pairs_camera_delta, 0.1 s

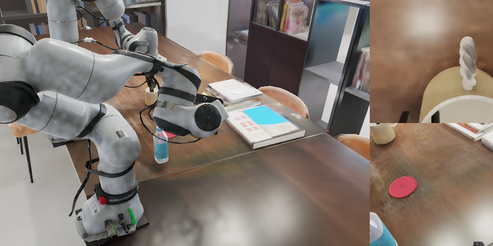R 33 18 1121, -6 8 99, 98 21 5, 89. L -192 -186 1779, -3 81 58, 39 55 -74, 21. Camera 838, 0 -85 -52

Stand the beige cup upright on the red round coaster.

R: position x=-13 y=+17 z=+30 rotation rx=+6.6 ry=-10.7 rz=-6.6 | L: position x=-1 y=+0 z=-1 rotation rx=-0.1 ry=+0.4 rz=+0.1 grip=-21
